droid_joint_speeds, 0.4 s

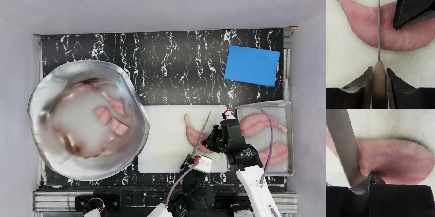R joints 12 100 66 -47 -15 36, 296 -176 57, 10 28 -95, -35 -89 -30, 0. L joints -71 116 80 -18 -35 -35, 231 -118 61, 70 -27 -66, -37 -93 -2, 20. Camera 455 0 852, -2 1 -100, 0 -100 -1

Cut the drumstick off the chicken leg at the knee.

[0.00, 0.00, 0.00, 0.00, 0.00, 0.00, 1.00, 0.00, 0.00, 0.01, -0.01, 0.00, -0.01, 1.00]
